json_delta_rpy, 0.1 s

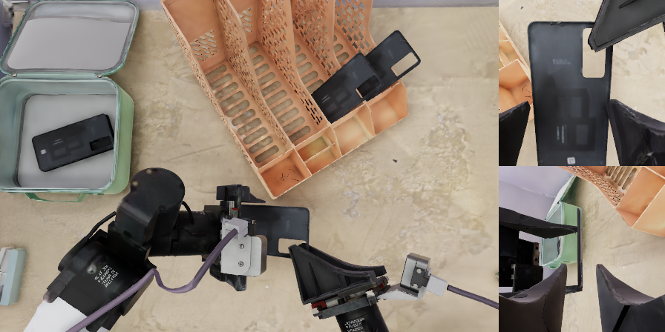R 242 -68 203, 92 33 -21, -2 -50 -87, 29. L 269 -3 183, -2 -90 -43, -100 3 -2, 76. Camera 299 1 713, 13 2 -99, -1 -100 -2

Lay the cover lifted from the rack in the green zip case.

{"left": {"grip": 0.68}}
